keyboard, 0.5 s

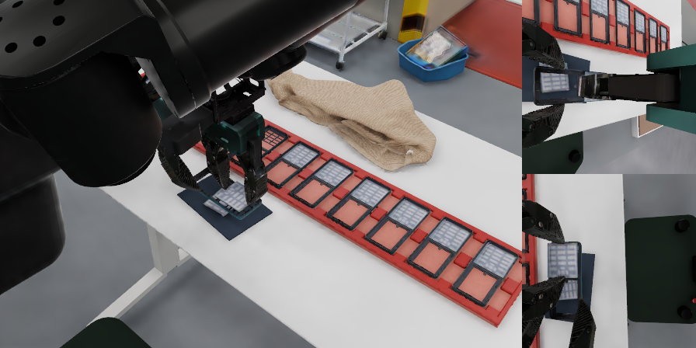R -38 686 714, 2 100 1, -73 1 68, 51. L -86 700 759, 52 71 -48, -68 0 -74, 54. Camera 763, 0 67 74, 100 0 0

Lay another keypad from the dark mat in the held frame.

R> d1 f4 s1 x6 L> x14
